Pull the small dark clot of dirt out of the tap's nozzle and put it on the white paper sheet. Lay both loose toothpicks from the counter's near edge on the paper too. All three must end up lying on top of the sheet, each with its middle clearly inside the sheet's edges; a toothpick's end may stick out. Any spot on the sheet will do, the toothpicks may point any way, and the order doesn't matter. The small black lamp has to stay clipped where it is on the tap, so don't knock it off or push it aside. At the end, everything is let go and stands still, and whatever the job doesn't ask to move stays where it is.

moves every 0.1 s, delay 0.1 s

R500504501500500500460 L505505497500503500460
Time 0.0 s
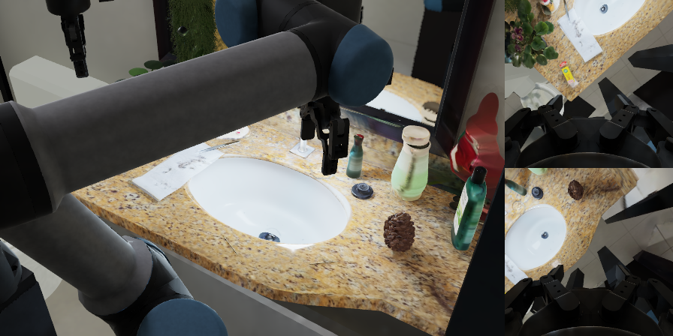C539 R521639421500600499527499404085 L415638491500600501527501404085

R500508502500500500460 L510510495500506500460
R501520505500501500460 L524524487500514500460
R501531507 L537536480500521500460
R502546511500502500460 L550550473500529501460
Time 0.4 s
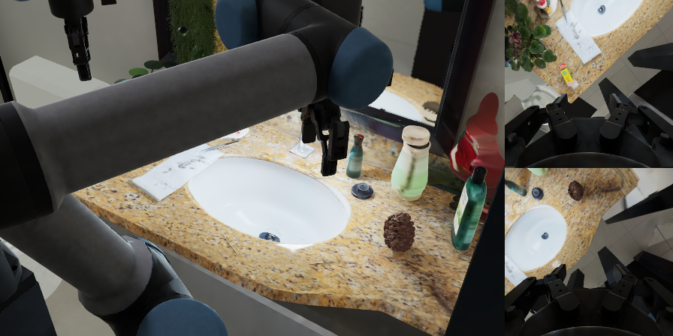C539 R521641422500600499526499404064 L419641489501600501520501402056

R502558513500503500460 L560560468500534501460
R503568515500503501462 L566566464500538501468
R502574517500504501468 L569570462500540501470
R502577517500504501471 L570571461500540501483
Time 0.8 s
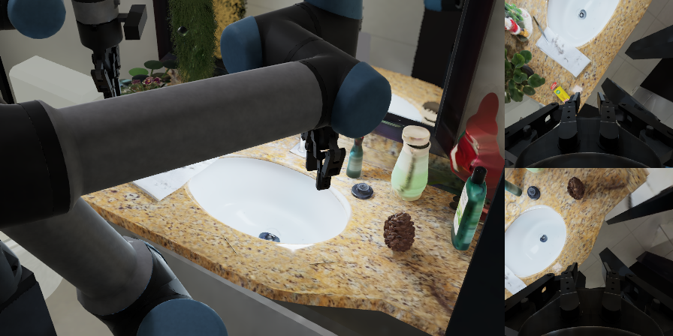C539 R522655426500600500524500403031 L433655482501600501492501400016

R502579518500504501482 L570572460500541501500
R502580518500504500495 L570572460500541501500
R502580518500504500500 L570573460500541501500
R501577517500503500500 L570573460500541502500
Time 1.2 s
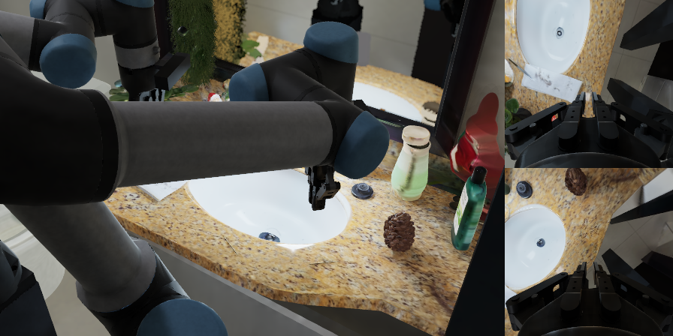C539 R524673430500600500521500402013 L451671473501600501459501409013

R501575516500503501500 L570573460500541502500
R500568514500503501500 L567570461500540502500
R500562513 L564568463500538501500
R499552511 L556560467500534501500
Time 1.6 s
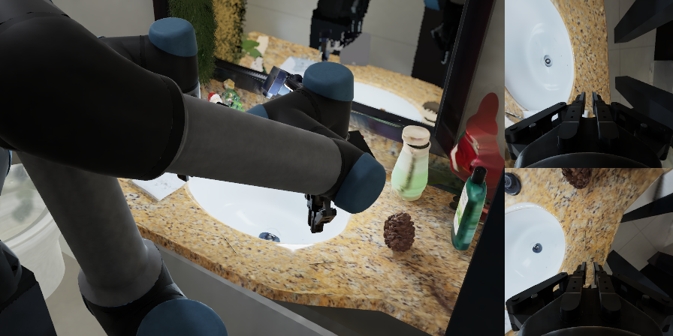C539 R525690434500600500518500402013 L468688464501600501431501428013

R499545509500502500500 L549552472500529501500
R499534507 L537540478500522501500
R498526505 L528530483500517501500
R498517502 L518520489500511501500
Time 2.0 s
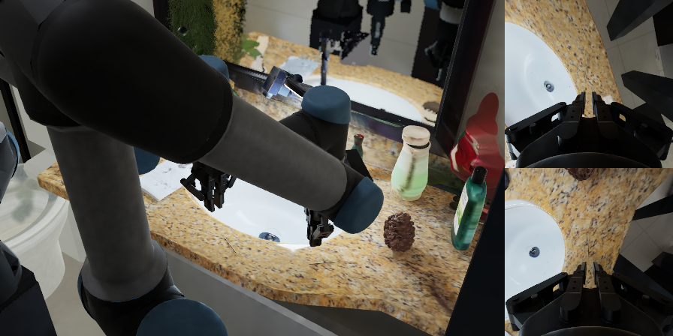C539 R525699436501600500517500401013 L478698458500600500418501443013

R498511501 L510512493500507500500
R498507500 L505507496500504500500
R498504499 L502504498
R497503499 L501503499
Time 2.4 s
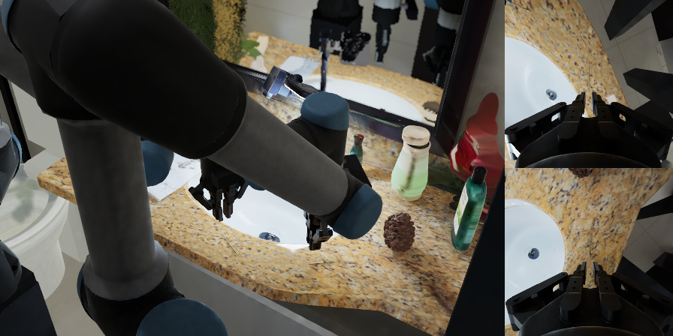C539 R525702437501600501517500401013 L482702456500600500414501450013

R497503498 L500502499
R497502499 L499502499
R498502499
hold
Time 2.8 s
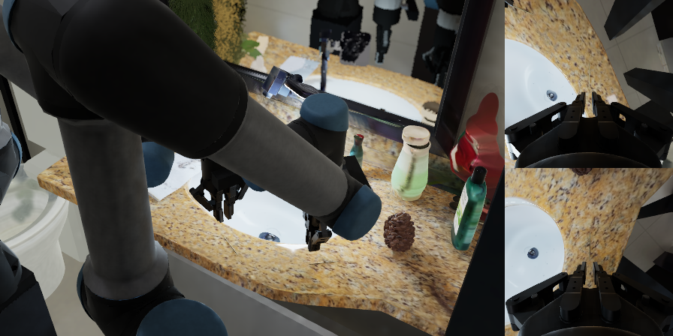C539 R525703437500600500517500401013 L482702456500600500413501450013

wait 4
R504504501 L501505498
R506508501500501500500 L503509495
R509512502 L505513493500499500500
R510514502 L505515492
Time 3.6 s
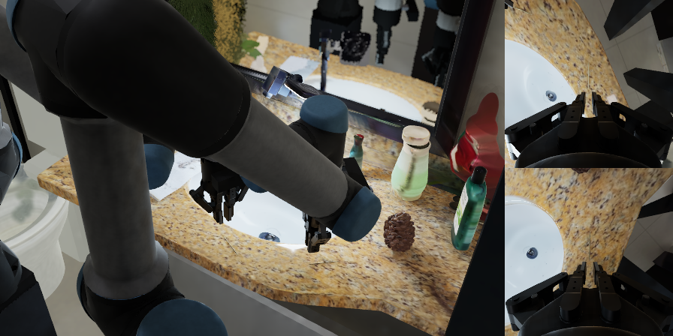C539 R525704437500600500516500401013 L482704455500600500413500450013

R510514502 L505515492
R510513502 L505515492
R510512502 L505514493
R509511502 L504512493500499500500
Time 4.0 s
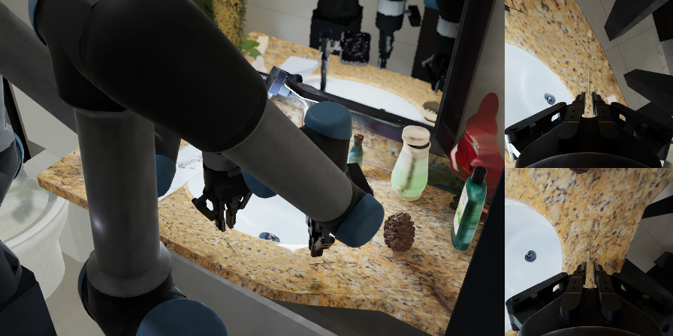C539 R527708437500600500516500401013 L483707453500600500414500450013

R509510502500501500500 L504511494
R508509502 L504510495
R508508502 L503509495
R507507501 L503508496
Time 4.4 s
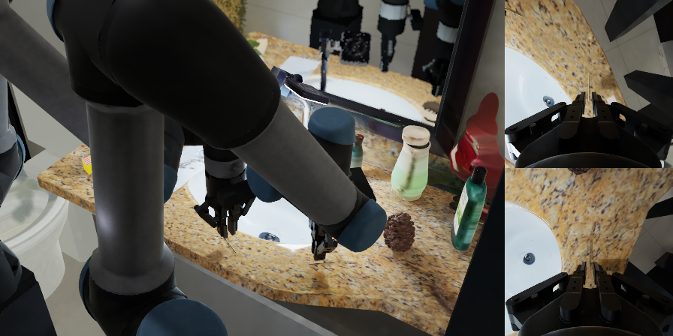C539 R528710438500600500515500401013 L484710452500600500414500449013

R507506501 L503507496
R506505501 L502507496
R506505501 L502506497
R505504501 L502506497
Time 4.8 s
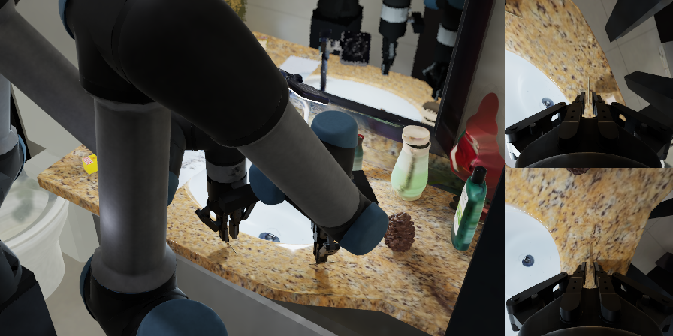C539 R529712438500600500515500401013 L485711451500600500414500449013

R505504501 L502505498
R504504501 L501505498
R504503501 L501504499
R504503501 L501504499
